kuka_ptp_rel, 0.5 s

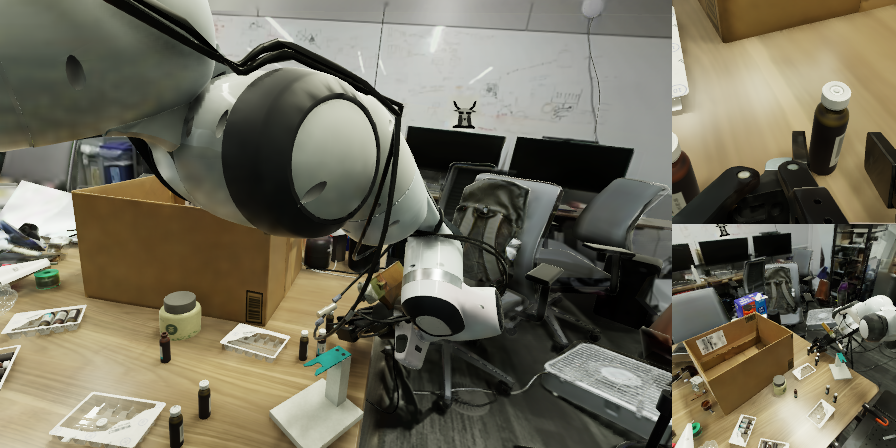R joints -33 76 -4 -58 65 101 43, 678 -207 34, 34 82 -46, 92 -38 1, 32. Camera 27 -302 449, 95 17 -27, 20 -97 9

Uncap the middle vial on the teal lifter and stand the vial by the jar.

PTP_REL {A1 1.25, A2 -13.69, A3 -3.46, A4 -14.22, A5 -5.58, A6 -1.81, A7 -4.04}
GRIP(37.6)
